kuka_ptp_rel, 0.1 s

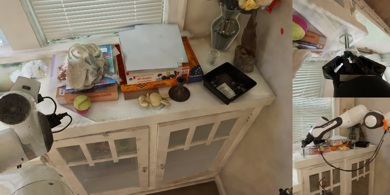R joints 24 35 -14 -83 15 162 -9, 856 190 113, 69 15 -71, -22 98 0, 19. Camera 236 -7 757, 57 -26 -78, -42 -91 0

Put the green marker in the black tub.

PTP_REL {A1 0.02, A2 -0.21, A3 -0.06, A4 0.01, A5 -0.07, A6 -0.25, A7 0.05}
GRIP(0.4)
